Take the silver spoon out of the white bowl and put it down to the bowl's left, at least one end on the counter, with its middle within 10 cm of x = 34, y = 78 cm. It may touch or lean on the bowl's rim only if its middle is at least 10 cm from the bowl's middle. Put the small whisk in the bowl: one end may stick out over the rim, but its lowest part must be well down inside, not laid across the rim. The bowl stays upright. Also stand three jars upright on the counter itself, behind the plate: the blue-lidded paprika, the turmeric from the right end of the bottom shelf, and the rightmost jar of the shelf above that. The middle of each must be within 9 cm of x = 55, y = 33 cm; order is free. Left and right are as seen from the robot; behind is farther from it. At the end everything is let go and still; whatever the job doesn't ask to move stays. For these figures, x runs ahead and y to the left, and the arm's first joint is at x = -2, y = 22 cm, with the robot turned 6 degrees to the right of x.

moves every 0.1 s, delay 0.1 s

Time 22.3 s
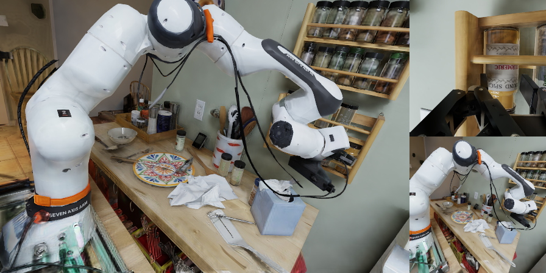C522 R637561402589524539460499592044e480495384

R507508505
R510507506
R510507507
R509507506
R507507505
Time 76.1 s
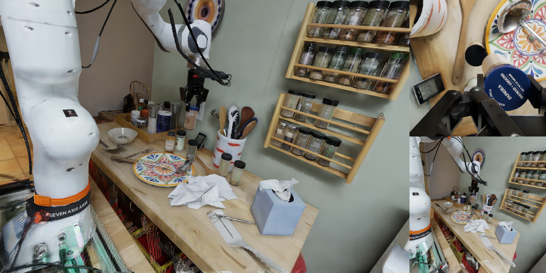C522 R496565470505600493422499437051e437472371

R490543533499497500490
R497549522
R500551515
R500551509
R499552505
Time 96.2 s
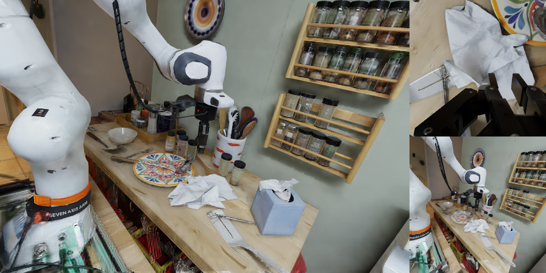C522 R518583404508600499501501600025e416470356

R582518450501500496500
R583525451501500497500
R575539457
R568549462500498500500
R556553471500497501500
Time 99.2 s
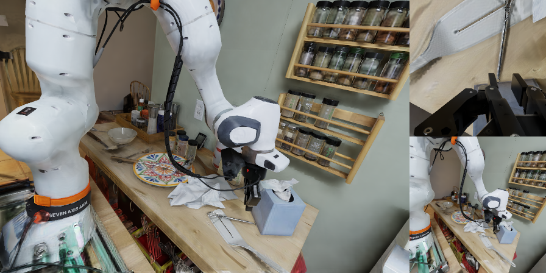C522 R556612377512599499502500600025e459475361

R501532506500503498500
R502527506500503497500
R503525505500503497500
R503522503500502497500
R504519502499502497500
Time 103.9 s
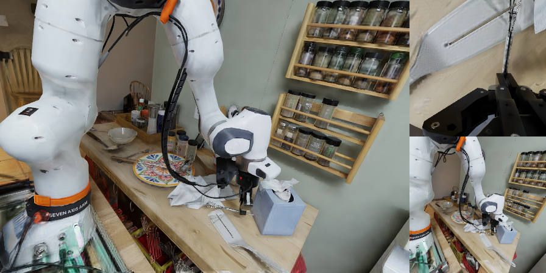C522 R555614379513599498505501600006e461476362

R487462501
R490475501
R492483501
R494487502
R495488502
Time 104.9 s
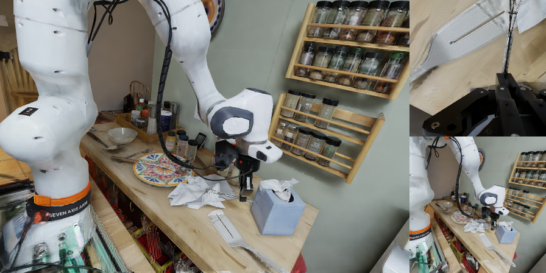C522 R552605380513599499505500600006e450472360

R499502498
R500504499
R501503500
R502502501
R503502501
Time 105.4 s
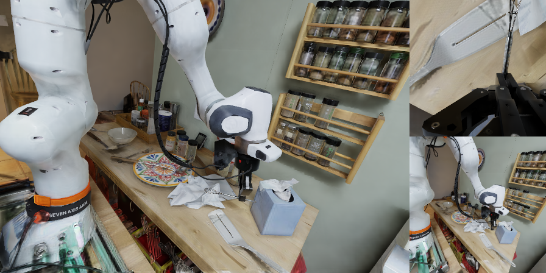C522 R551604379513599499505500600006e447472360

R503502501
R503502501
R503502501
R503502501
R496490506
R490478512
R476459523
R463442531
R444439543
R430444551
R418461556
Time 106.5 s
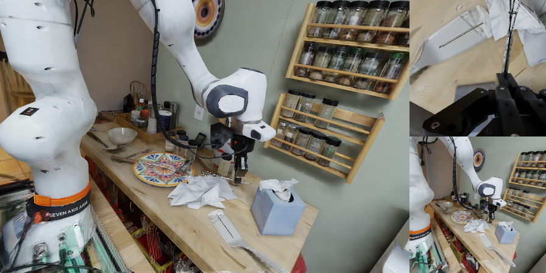C522 R542590392513599500503499600006e435470360

R413476557
R412487556499503499494
R415492555499503499494
R417493554499503499494
R420493554499504499494
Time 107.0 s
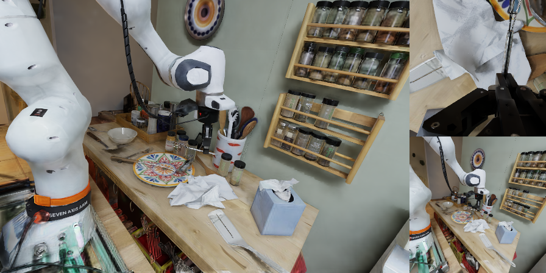C522 R512585417513599500501500600006e414471357

R421493554500504499494
R422493555500504499494
R423494555500505501494
R425496556500506502494
R426497559500507505494
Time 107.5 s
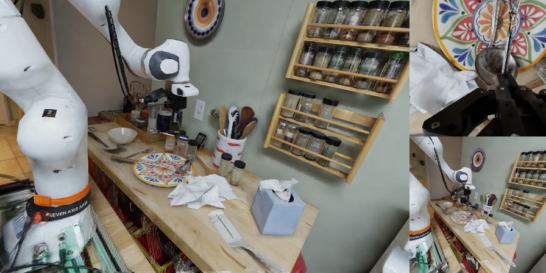C522 R482585440513599500502500600006e405472356

R427498562501508507494
R427503565501510511494
R428508568501512514494e544491530
R428514569501514519494e557492538
R428518571502516522494
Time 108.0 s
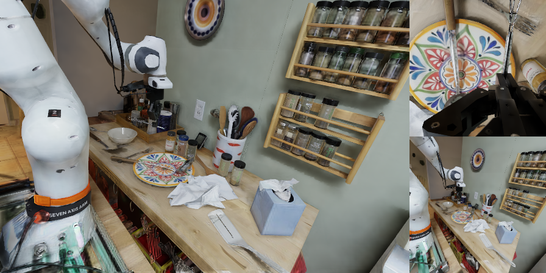C522 R455586462504600502511497599006e410472361

R433523568502516523494
R438527566502516522494
R453537554502513518494
R464545542502511514494
R480548527501507509494
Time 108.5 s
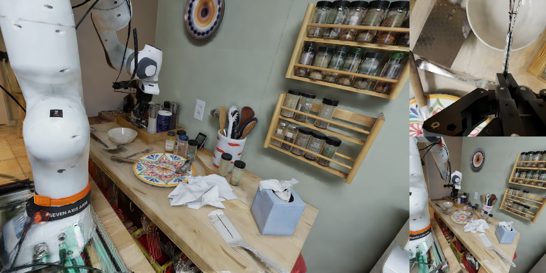C522 R434596480482598506526499597006e429472374

R490548517500505505494
R495538512499503502494
R498530509
R500523508
R501518507
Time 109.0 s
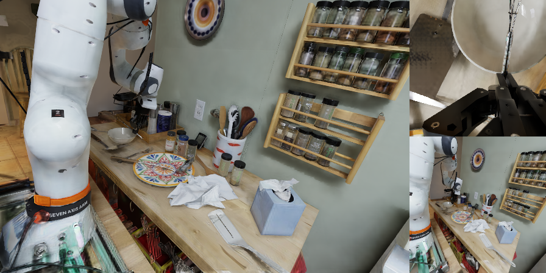C522 R431610483477597506528501596006e443476384

R501512507
R502507506
R502504506500502498530
R503502506500502498530
R503502505500502497529
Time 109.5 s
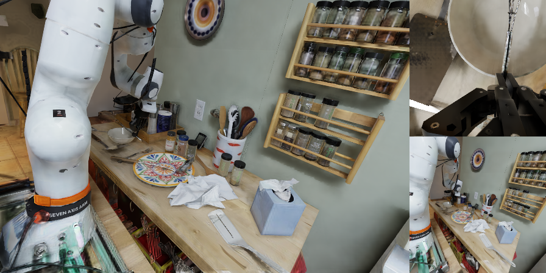C522 R431613483476597506528501596017e446478387

R503502505500502497519
R501502504500502498510
R500502503
hold
hold
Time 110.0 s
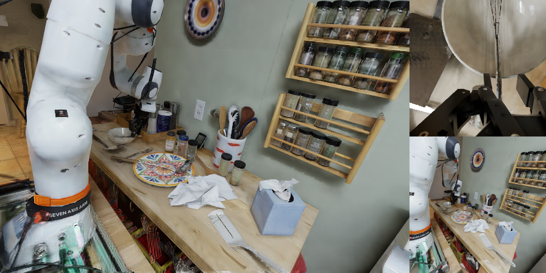C522 R431613485478597506530500595037e446478387

hold
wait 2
R500486499
R500473499
R499452497
R497434492
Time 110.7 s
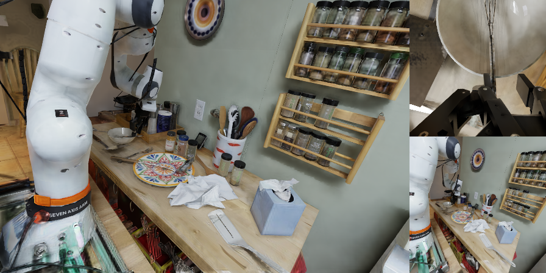C522 R431610487478597508532499595037e443477385

R494423484
R491420477499497499500
R488428473499497498500
R488438471499497498500
R489453473
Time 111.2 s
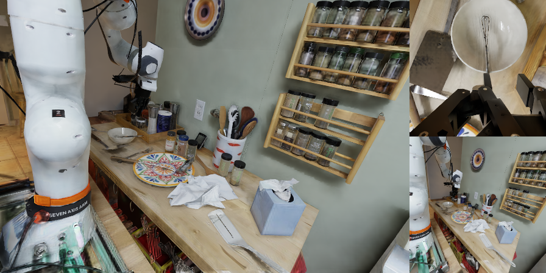C522 R429585485478597508532499595037e427472374

R491465476
R494478481
R495488485499498502500
R496495488499498503500
R495499489499498503500
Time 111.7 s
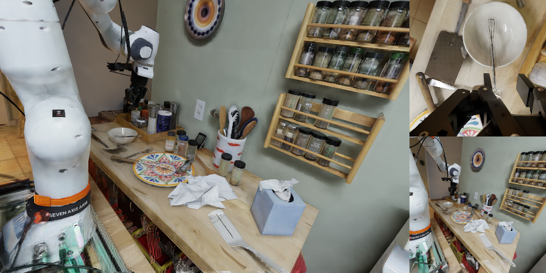C522 R428576482481598508532499595037e417471366

R495499490499498504500
R495499490499498504500
R497499491499498502500
R499500493
R500500495
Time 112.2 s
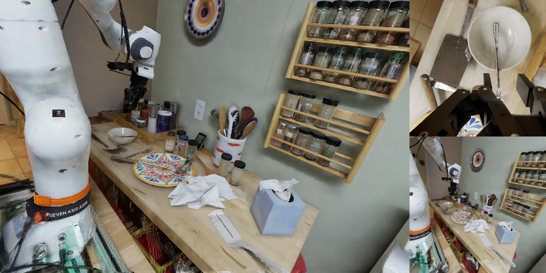C522 R426576480478597506530501595037e416471366

R501500497
hold
hold
hold
hold
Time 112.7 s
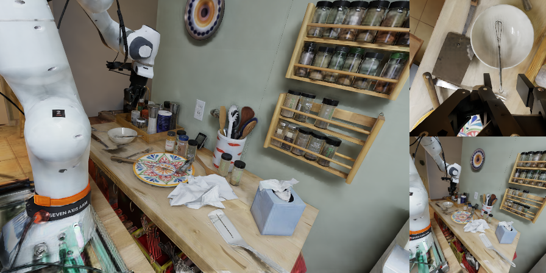C522 R427576479479598506530500595037e415471365

R499501501
R499501502
R499501502
hold
hold
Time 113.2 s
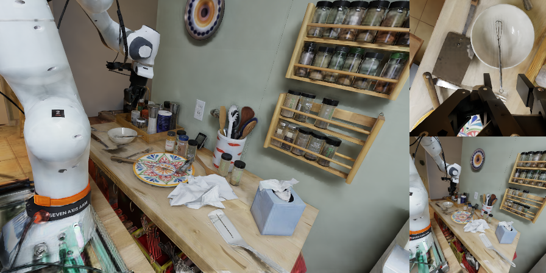C522 R427576479479598506530501595037e415471365

hold
hold
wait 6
R500499502
R500499502
R500499502
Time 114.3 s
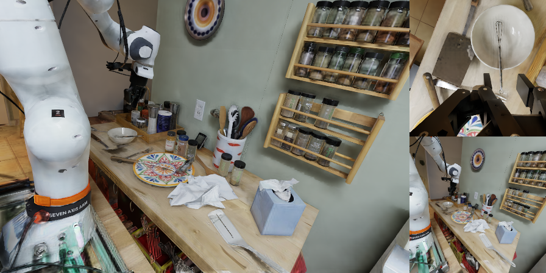C522 R427576479478597506530501595037e415471365

done
